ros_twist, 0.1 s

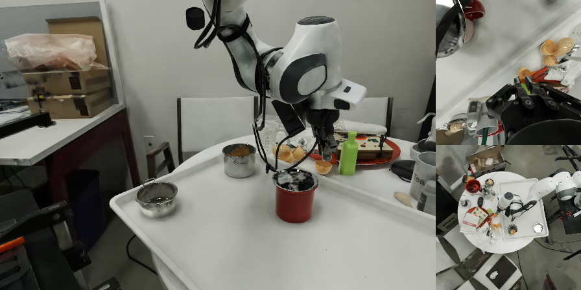R 798 -29 77, 34 5 -94, 58 78 25, 19. Camera 158 -363 403, 59 70 -39, 75 -66 -6

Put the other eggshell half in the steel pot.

twist: {linear: {x: 0.000, y: 0.000, z: 0.000}, angular: {x: 0.01, y: -0.02, z: -0.03}}
gripper: {position: 0.019}
